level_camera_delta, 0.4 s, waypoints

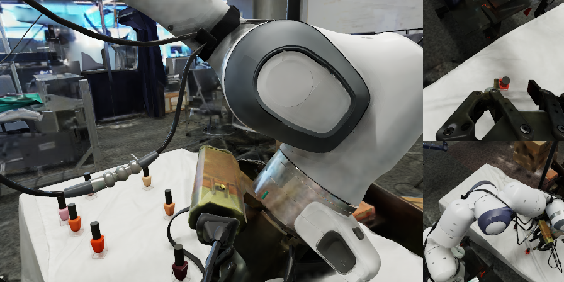R -27 298 259, -58 82 -1, 1 2 100, 50. Camera 421, -1 31 95, 100 4 0

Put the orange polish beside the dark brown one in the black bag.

R509503494502501502501
